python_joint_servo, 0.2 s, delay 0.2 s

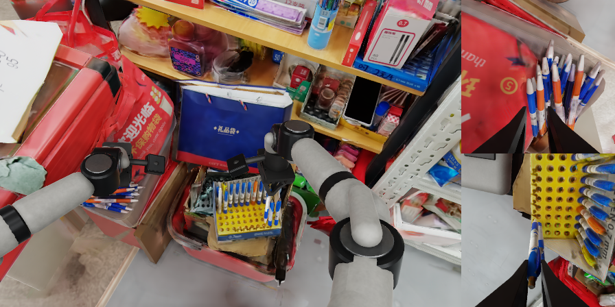R joints -70 26 -81 -53 9 8 -80, 481 -192 108, -33 3 -94, 93 16 -32, 11. L joints -51 35 -62 -91 -24 47 -66, 519 174 97, 15 11 -98, -99 -3 -16, 19. Camera 101 -82 970, 49 -1 -87, 1 -100 2
right.servo_j([-1.218, 0.448, -1.413, -0.925, 0.155, 0.135, -1.400])
right.gripper.move(0.011)
left.servo_j([-0.883, 0.603, -1.090, -1.588, -0.425, 0.821, -1.148])
left.gripper.move(0.019)

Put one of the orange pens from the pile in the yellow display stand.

right.servo_j([-1.201, 0.422, -1.403, -0.882, 0.143, 0.119, -1.394])
right.gripper.move(0.006)
left.servo_j([-0.853, 0.542, -1.034, -1.461, -0.415, 0.710, -1.206])
left.gripper.move(0.009)
